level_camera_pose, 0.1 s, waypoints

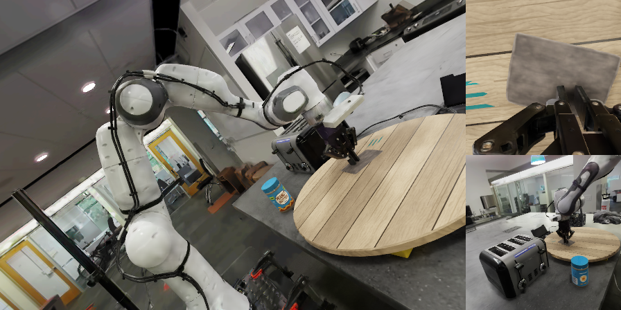R 200 361 747, 1 100 -5, -93 -1 -36, 15. Camera 432, -12 15 98, 78 62 0
R550590437501600495407499464015

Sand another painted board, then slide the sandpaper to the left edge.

R558591441499600495407498465014
